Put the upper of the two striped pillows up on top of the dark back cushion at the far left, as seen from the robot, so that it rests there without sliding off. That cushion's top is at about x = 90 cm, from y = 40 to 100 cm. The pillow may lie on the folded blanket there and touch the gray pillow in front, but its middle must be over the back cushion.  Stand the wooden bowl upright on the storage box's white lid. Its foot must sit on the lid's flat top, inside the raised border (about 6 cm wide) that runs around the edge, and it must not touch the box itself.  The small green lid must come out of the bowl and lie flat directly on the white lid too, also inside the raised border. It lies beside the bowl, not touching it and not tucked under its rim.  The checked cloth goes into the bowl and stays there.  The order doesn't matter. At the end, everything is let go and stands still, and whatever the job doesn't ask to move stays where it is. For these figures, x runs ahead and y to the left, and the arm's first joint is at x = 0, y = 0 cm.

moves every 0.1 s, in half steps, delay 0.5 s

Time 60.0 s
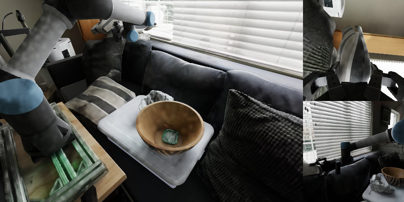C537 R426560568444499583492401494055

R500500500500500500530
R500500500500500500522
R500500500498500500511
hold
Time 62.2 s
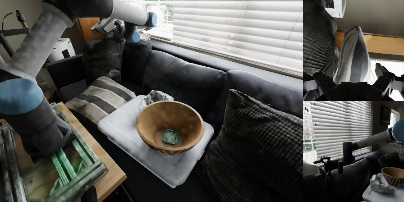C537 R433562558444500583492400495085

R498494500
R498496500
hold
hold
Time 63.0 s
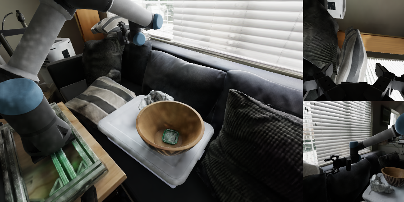C537 R438561551444500583492400494085

R650532460472542526500
R694548433462554535500
R728564400455566541500
R747580363449576548500
R750596319445584552500
R660566371464556534500
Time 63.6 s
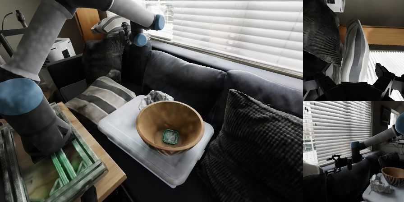C537 R452564547457503590501400504085

R648570342462558537500
R650584291455568543500
R630574313461560539500
R600570293461560539500
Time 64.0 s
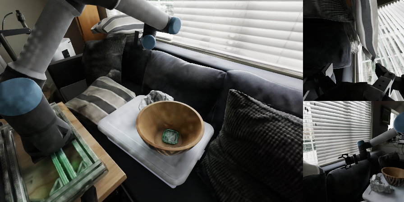C537 R489576529491523597531408524085

R581574250455566545500
R569564279461558539500
R537552279461554539500
R509546253457558545500
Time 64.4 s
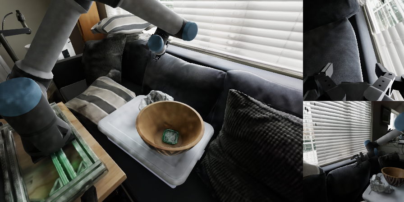C537 R521592491523554581568431526085

R505538283463550539500
R482522299466544534500
R460512290463546539500
R434506238453556549500
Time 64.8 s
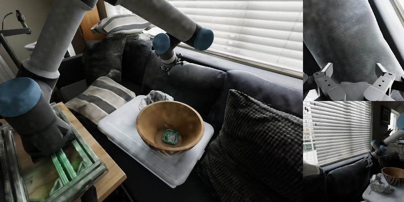C537 R532603456531576557587453514085

R427492280459546545500
R432484326468536536500
R445484373476526528500
R465488424487516517500
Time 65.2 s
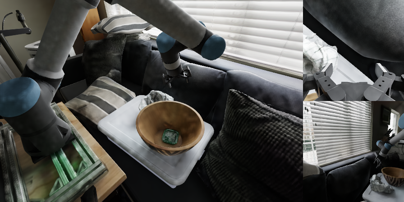C537 R529609411522594524597480490085

R484494467495508508500
R495498490
hold
hold
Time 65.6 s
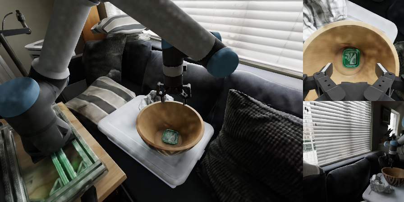C537 R517607377501600499595499468085

hold
R508550497
R514662493500496500500
R505760492
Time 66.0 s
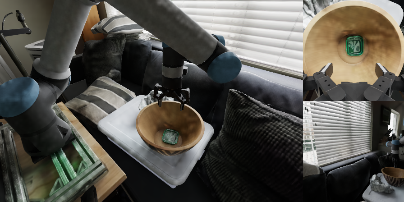C537 R515606374497600497594502465085

R491744491
R488634495
R494540496
R496504500
R498504500
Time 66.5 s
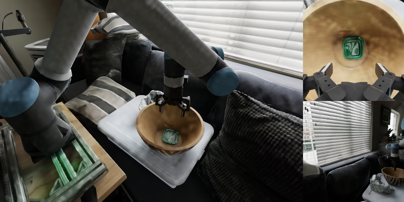C537 R517630373498600497594501467085

R498504500
hold
hold
hold
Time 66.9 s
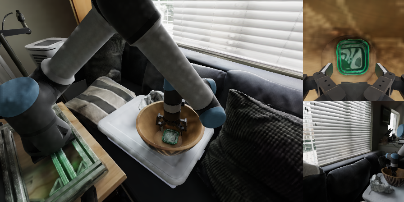C537 R515646372497600497594502467085

R498510500
R498518500
R500522500
R500520500
R502518500
R500516500
R502514500
R500514500500498500500
R502510500
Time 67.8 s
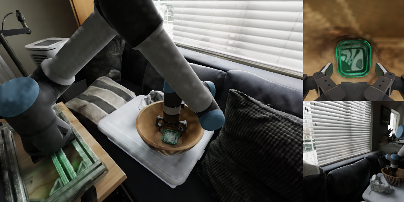C537 R515649372497600497594502467085

R500508500
R502508500
R500510500
R502508500
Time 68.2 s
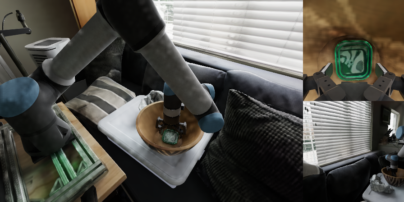C537 R515652372497600497594502467085

R502506500
R502504500
hold
R502502500500500500460
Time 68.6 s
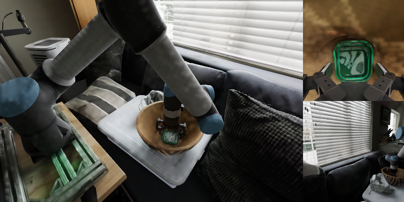C537 R515653372497600497595502467085

R502502500500500500460
R500500500500500500460
R500496500500500498460
R500498500500500498460
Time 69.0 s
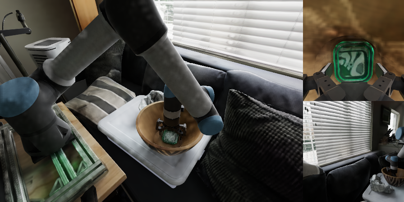C537 R515654372497600497595502467085

R500498500500500500460
R500496500
R502496500
hold
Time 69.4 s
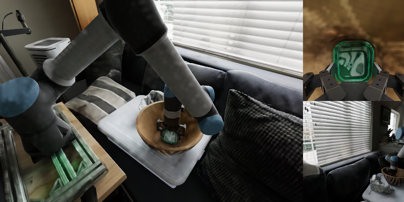C537 R515654372497600497595502467070

hold
R500486500
R500474500
R500478500
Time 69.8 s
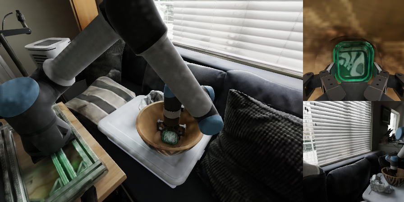C537 R515654372497600497595502467070

R500490500
hold
hold
hold
R498486502
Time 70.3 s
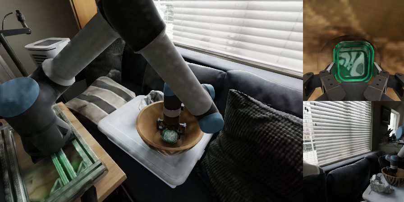C537 R515651372497600497595502467070

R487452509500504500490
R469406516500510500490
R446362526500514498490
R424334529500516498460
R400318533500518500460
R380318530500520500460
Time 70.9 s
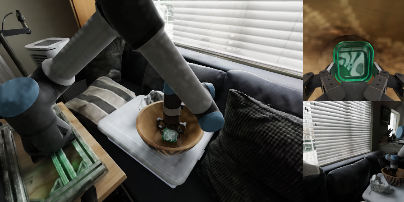C537 R514648372497600497594502467070

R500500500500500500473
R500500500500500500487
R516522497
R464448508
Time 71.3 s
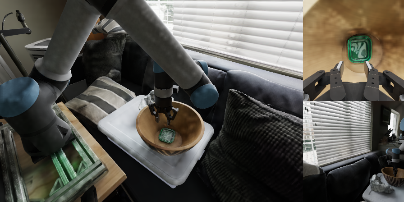C537 R502620377497600497590501457028

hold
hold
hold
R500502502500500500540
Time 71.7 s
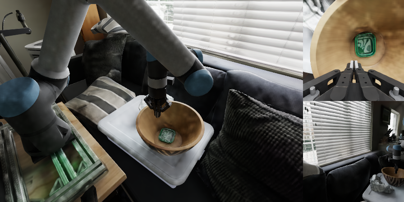C537 R498615377497600497589502455001

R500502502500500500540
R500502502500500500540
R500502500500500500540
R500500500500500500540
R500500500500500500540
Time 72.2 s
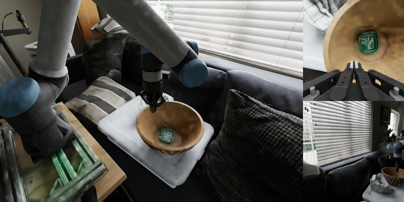C537 R496611378497600497589502454002

R498500500500500500535
R500500500500500500523
R500500500500500500511
hold
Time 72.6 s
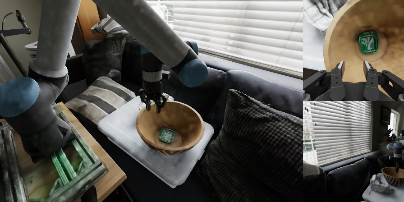C537 R496611378497600497589502454050

hold
hold
hold
hold
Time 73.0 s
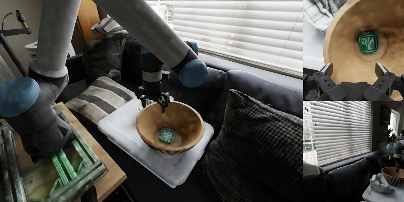C537 R496611378497600497589502454085

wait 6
R510520499
R538568493500494500500
R569630487500488500500
R581672481500486500500
R569674481500488500500
R543630483500492500500
R519564491
R506518494
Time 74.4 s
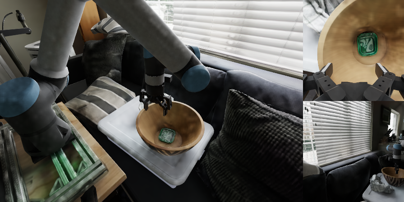C537 R502622377497600497590502457085

R504502496
R504500496
R502500498
R500500498
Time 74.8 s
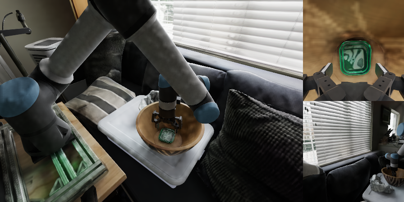C537 R511646375497600497593502463085

hold
R500518498
R500546498
R500558496
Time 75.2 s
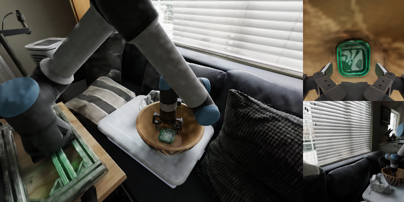C537 R511647375497600497593502463085

R500538498
R500514498
hold
hold
hold
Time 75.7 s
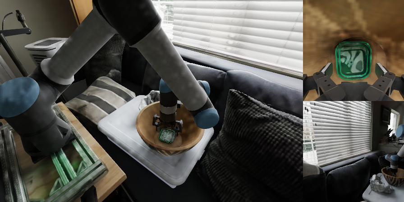C537 R511653375497600497593502463085

R500500500500500500460
R500500500500500500460
R500500500500500500460
R500498500500500500460
R500498500500498500460
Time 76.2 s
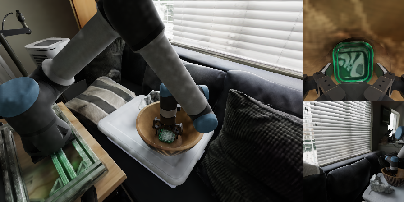C537 R511654374497600497593502463085

R500498500500498500460
hold
hold
hold
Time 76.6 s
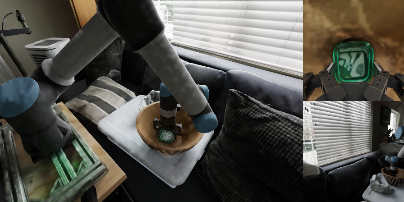C537 R511654374497600497593502463071

hold
R500486500
R500474500
R500478500
